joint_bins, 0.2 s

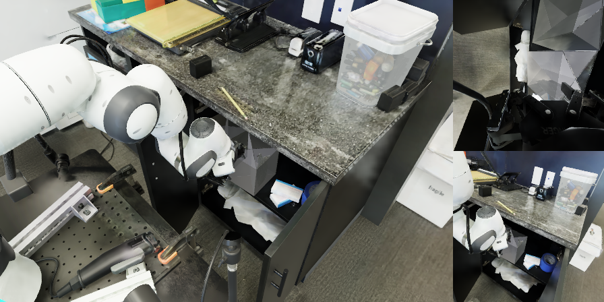R joints 9 87 1 -74 9 189 81, 712 106 138, 46 8 -89, 88 14 46, 85. Camera 143 -474 1055, 47 52 -71, 74 -67 0

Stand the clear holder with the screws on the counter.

128 129 128 130 128 126 128 250
